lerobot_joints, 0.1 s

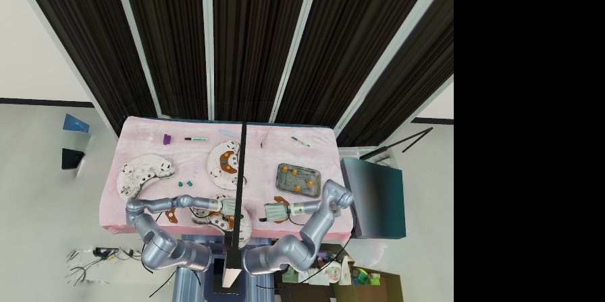R joints 58 -63 -31 -81 -132 76 -22, 238 -211 120, -1 0 -100, -31 95 0, 97, tips -27 67 139, -35 154 139, -40 79 98, -50 82 79, -68 78 74. L joints -38 -99 -38 -95 64 -17 65, 221 -22 76, -34 -5 -94, 16 -99 0, 36, tips -10 90 119, 6 124 141, 15 78 86, 28 81 72, 46 79 68. Camera -146 24 1382, 51 0 -86, 4 -100 3
{"right_j1.pos": 58.4, "right_j2.pos": -63.1, "right_j3.pos": -31.0, "right_j4.pos": -81.3, "right_j5.pos": -132.3, "right_j6.pos": 76.1, "right_j7.pos": -21.6, "right_grip.pos": 93, "right_thumb_x.pos": -26.9, "right_thumb_y.pos": 66.9, "right_thumb_z.pos": 139.2, "right_index_x.pos": -35.0, "right_index_y.pos": 154.1, "right_index_z.pos": 138.8, "right_middle_x.pos": -39.8, "right_middle_y.pos": 78.6, "right_middle_z.pos": 97.7, "right_ring_x.pos": -50.5, "right_ring_y.pos": 82.4, "right_ring_z.pos": 78.7, "right_little_x.pos": -68.2, "right_little_y.pos": 78.0, "right_little_z.pos": 73.8, "left_j1.pos": -37.7, "left_j2.pos": -98.7, "left_j3.pos": -37.7, "left_j4.pos": -94.8, "left_j5.pos": 64.0, "left_j6.pos": -16.6, "left_j7.pos": 64.6, "left_grip.pos": 35, "left_thumb_x.pos": -9.7, "left_thumb_y.pos": 89.8, "left_thumb_z.pos": 118.9, "left_index_x.pos": 6.0, "left_index_y.pos": 123.9, "left_index_z.pos": 141.0, "left_middle_x.pos": 14.8, "left_middle_y.pos": 77.6, "left_middle_z.pos": 86.3, "left_ring_x.pos": 27.6, "left_ring_y.pos": 80.6, "left_ring_z.pos": 72.3, "left_little_x.pos": 46.0, "left_little_y.pos": 78.8, "left_little_z.pos": 68.2}

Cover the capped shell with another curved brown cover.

{"right_j1.pos": 58.4, "right_j2.pos": -63.1, "right_j3.pos": -31.0, "right_j4.pos": -81.3, "right_j5.pos": -132.3, "right_j6.pos": 76.1, "right_j7.pos": -21.6, "right_grip.pos": 98, "right_thumb_x.pos": -26.8, "right_thumb_y.pos": 67.7, "right_thumb_z.pos": 138.9, "right_index_x.pos": -35.1, "right_index_y.pos": 153.3, "right_index_z.pos": 138.9, "right_middle_x.pos": -39.8, "right_middle_y.pos": 78.6, "right_middle_z.pos": 97.7, "right_ring_x.pos": -50.5, "right_ring_y.pos": 82.4, "right_ring_z.pos": 78.8, "right_little_x.pos": -68.2, "right_little_y.pos": 77.9, "right_little_z.pos": 73.7, "left_j1.pos": -38.5, "left_j2.pos": -99.0, "left_j3.pos": -36.7, "left_j4.pos": -94.1, "left_j5.pos": 64.4, "left_j6.pos": -16.2, "left_j7.pos": 64.5, "left_grip.pos": 22, "left_thumb_x.pos": -9.6, "left_thumb_y.pos": 89.4, "left_thumb_z.pos": 119.5, "left_index_x.pos": 6.0, "left_index_y.pos": 123.7, "left_index_z.pos": 141.0, "left_middle_x.pos": 14.8, "left_middle_y.pos": 77.6, "left_middle_z.pos": 86.2, "left_ring_x.pos": 27.5, "left_ring_y.pos": 80.6, "left_ring_z.pos": 72.2, "left_little_x.pos": 46.0, "left_little_y.pos": 78.8, "left_little_z.pos": 68.2}
